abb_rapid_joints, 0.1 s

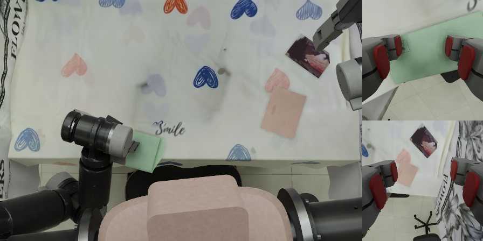R joints -8 96 -105 65 23 -145 -155, 417 -414 269, -1 -2 -100, 1 -100 2, 106. L joints -102 -122 -57 111 -155 129 15, 281 176 22, 11 -7 -99, -63 -78 -1, 90. Camera 81 16 1173, 19 -2 -98, -11 -99 0
T_ROB_R: MoveAbsJ [-7.8,95.8,-105.1,64.9,23.4,-145.1,-155.1], vmax, fine, tool0;
T_ROB_R: g_MoveTo 106.0;
T_ROB_L: MoveAbsJ [-101.5,-121.6,-56.9,111.5,-154.8,128.9,14.9], vmax, fine, tool0;
T_ROB_L: g_MoveTo 89.6;

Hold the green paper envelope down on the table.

T_ROB_L: MoveAbsJ [-101.4,-121.5,-56.5,111.7,-155.0,129.2,15.4], vmax, fine, tool0;
T_ROB_L: g_MoveTo 89.3;
